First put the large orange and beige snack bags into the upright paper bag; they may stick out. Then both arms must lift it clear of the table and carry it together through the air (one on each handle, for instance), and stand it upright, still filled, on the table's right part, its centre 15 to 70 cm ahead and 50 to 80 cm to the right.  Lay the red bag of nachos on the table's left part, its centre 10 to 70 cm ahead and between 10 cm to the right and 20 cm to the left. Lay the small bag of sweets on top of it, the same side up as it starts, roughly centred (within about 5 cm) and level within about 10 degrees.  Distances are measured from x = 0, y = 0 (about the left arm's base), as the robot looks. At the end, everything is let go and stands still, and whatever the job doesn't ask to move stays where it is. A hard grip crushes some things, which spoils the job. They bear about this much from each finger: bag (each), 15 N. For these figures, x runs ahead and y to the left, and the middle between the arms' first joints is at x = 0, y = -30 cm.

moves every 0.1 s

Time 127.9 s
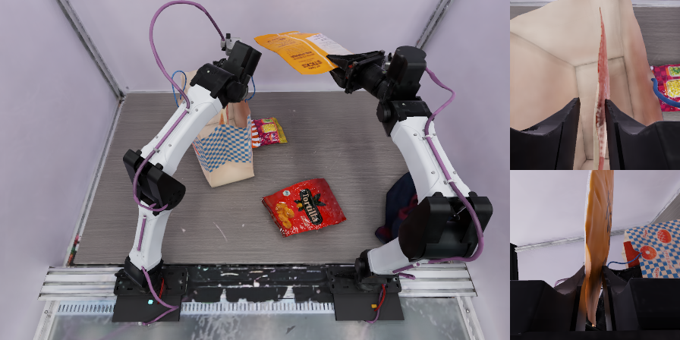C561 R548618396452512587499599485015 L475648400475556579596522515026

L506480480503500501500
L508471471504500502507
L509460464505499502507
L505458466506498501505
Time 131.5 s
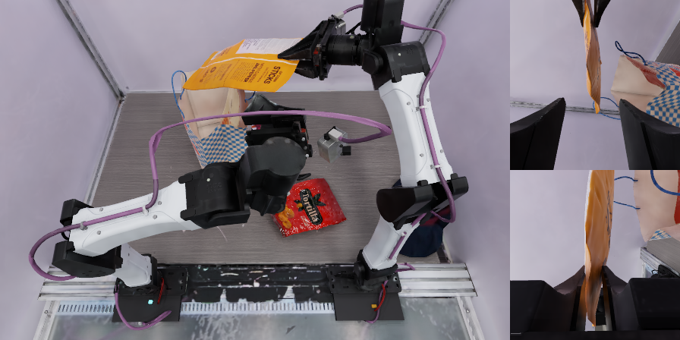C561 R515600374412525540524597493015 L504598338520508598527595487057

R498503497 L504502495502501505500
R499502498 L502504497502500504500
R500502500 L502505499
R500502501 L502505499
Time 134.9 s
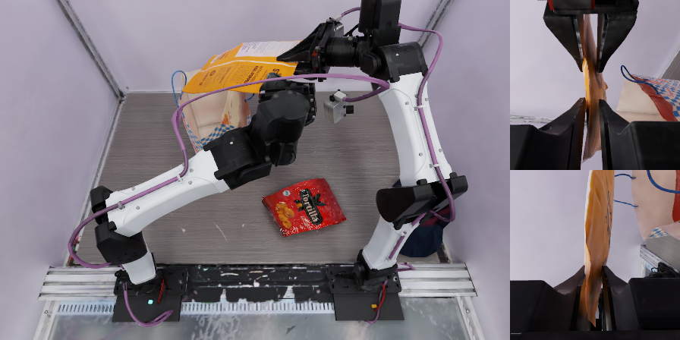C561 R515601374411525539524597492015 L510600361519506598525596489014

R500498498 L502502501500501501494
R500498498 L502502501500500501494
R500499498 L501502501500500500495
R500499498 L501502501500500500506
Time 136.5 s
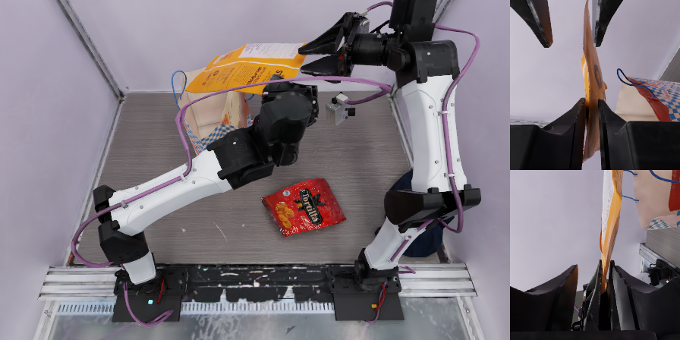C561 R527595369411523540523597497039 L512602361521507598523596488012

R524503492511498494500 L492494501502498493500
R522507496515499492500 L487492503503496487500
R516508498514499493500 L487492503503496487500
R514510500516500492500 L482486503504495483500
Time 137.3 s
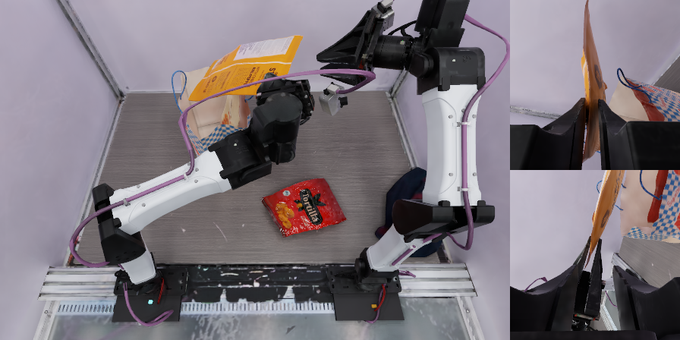C561 R535595366413521545533592522039 L508602365515500599539592494012

R507514511512501493500 L484482499505497484500
R508515511513502492500 L483484499505497484500
R508513512514502492500 L483484500505497484500
R508512512511503493500 L486484499504498487500
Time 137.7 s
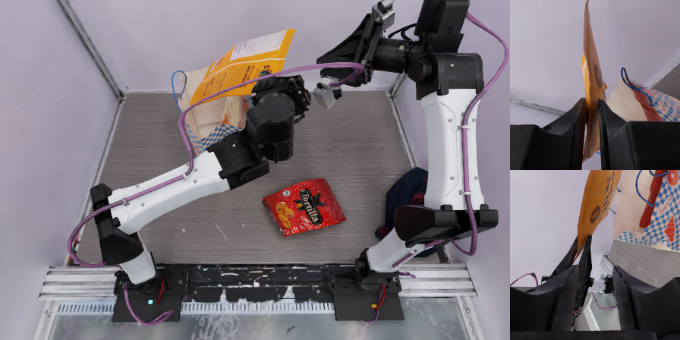C561 R535596365413519546536587533039 L506602366510496599548587498012

R507510512507503495500 L488484497503499489500
R507511513503504496500 L491485496502501492500
R506511513501504497500 L492487496502501494500
R506512512500504497500 L492487496502501495500
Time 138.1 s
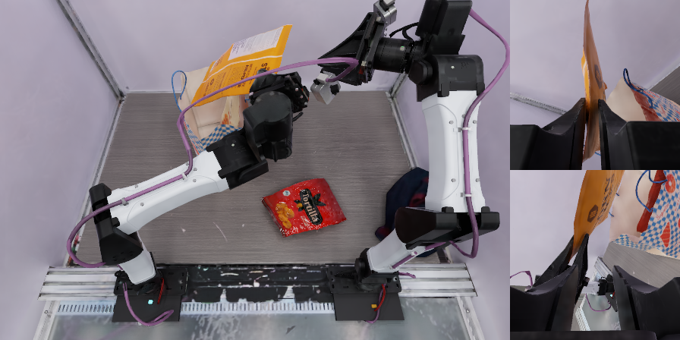C561 R535596366413518547538585537039 L505601366509495599552585500012

R506512512500504497500 L493488496502501495500
R506511510499503497500 L494489496501501496500
R504507507 L496492498501501497500
R502505505 L500497499
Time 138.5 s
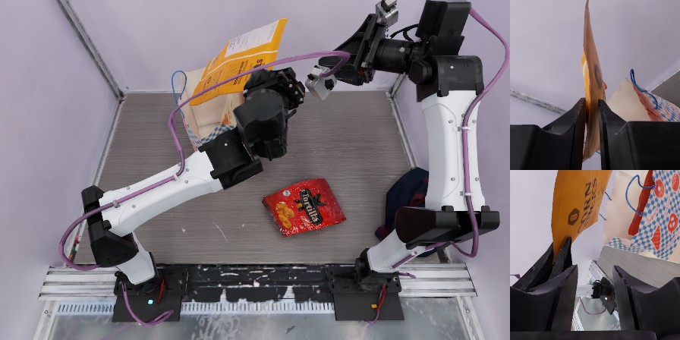C561 R537598368415520549541583537039 L502597365509493599556583501012

R500504503 L503501501
R499503502 L504503501
R499503502 L504503501
R499502502 L504503501
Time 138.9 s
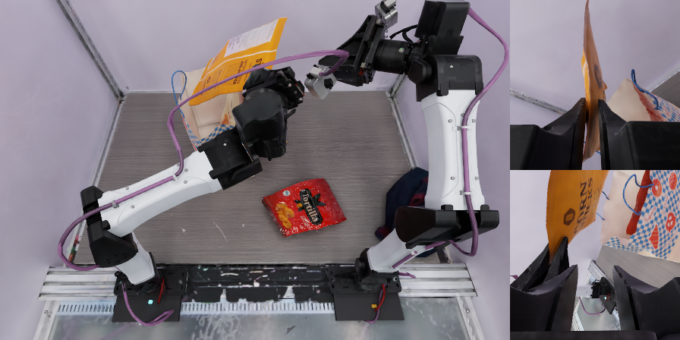C561 R537599368416521549542584536039 L502597364509493599557582501012

L504503501
L503503501
R499498499 L503503501
R500498499 L503503501
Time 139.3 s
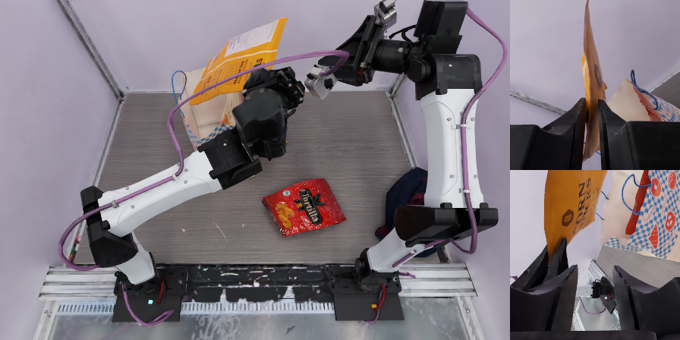C561 R537599369416521549542584535039 L502597364509493599557582501012

L503503501
L502503501
L502503501
L502503501
L502502501
L502503501
L502502501
hold
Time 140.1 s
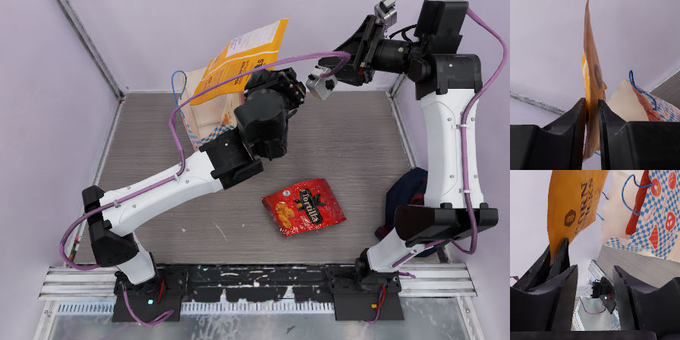C561 R537599369416521549542584535039 L503598365510493599556583500012

hold
hold
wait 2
L496505507498497497500
L492512515495494493500
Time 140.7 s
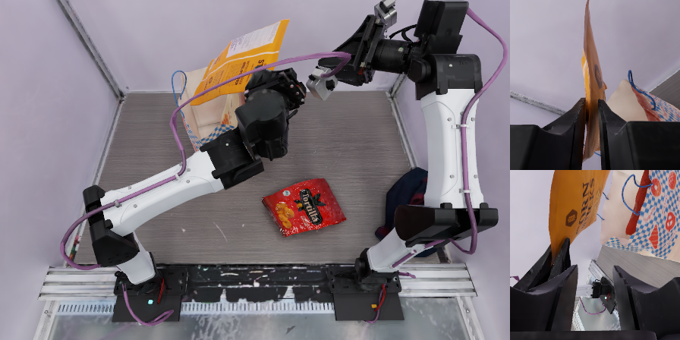C561 R537599369416521549542584535039 L503599365509494599557582500012

L490517520494492491500
L488518522493491489500
L487517518493491489500
L486513514494491489500
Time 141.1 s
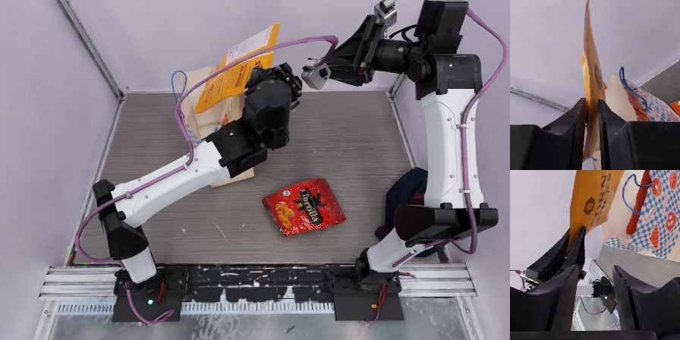C561 R537599368415521549541584535039 L502605373503500600562578499012

L484512512494490489500
L484512512494490489500
L483513512495489490500
L483514511495489491500
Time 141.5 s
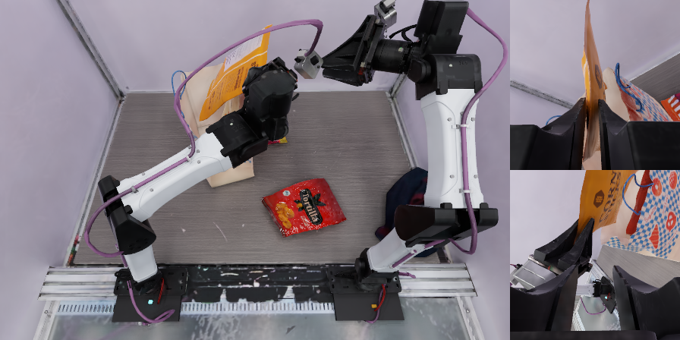C561 R537599368415521549541584535039 L499609377497505600569572498013

L483514509495489492500
L483512508495490492500
L482511507496490491500
L480511507497489491500
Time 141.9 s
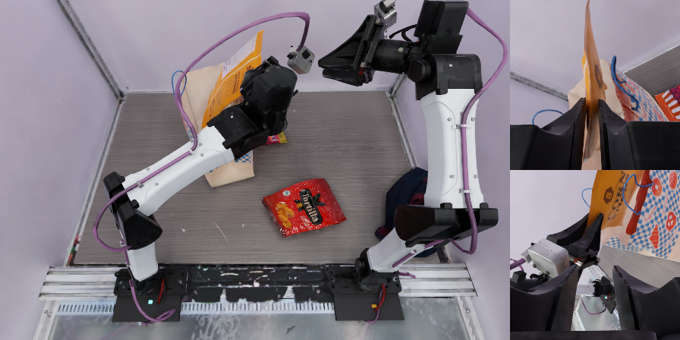C561 R537599368415521549541584535039 L497614381492511599574568499013

L480511507497489492500
L481512507497489492500
L480512506497489492500
L480512505497488492500
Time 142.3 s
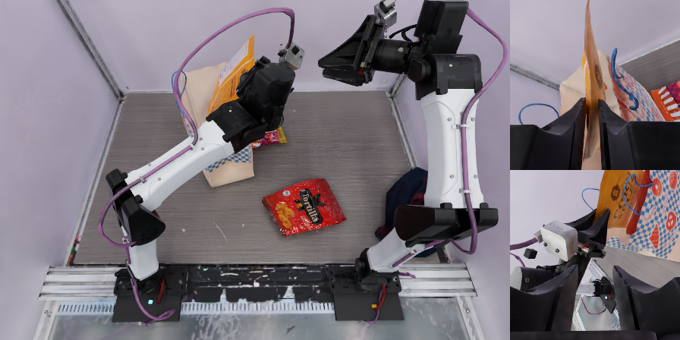C561 R537599368415521549541584535039 L494619383487516598578563500013

L478512505497488492500
L478512505497487491500
L476515504497487491500
L476516504497487491500
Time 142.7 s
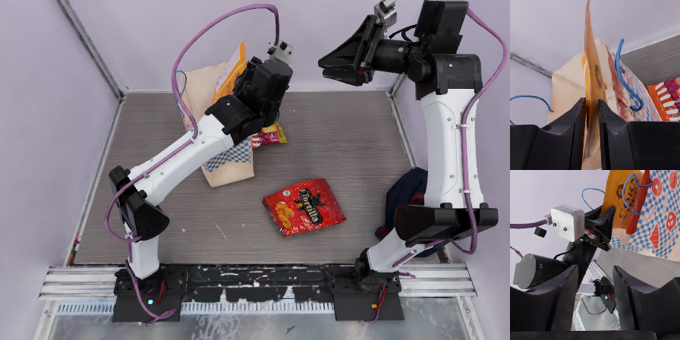C561 R537599368415521549541584535039 L490624386481521596582557503013

L475517502498487491500
L476518502498487491500
L477519501498488491500
L477522501497488491500
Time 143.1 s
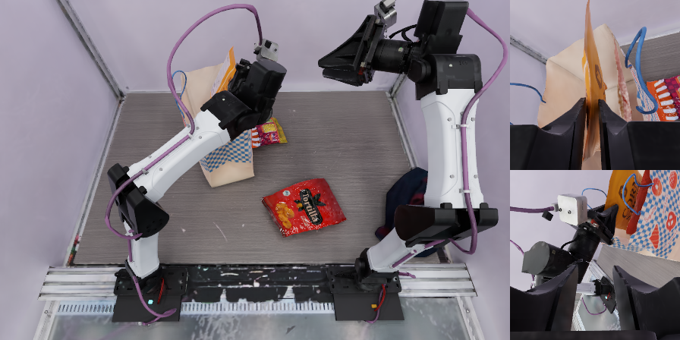C561 R537599368415521549541584535039 L485629388475526593587549509013

L476525500497489491500
L476528500496489492500
L476531499496489492500
L475526497497489491500
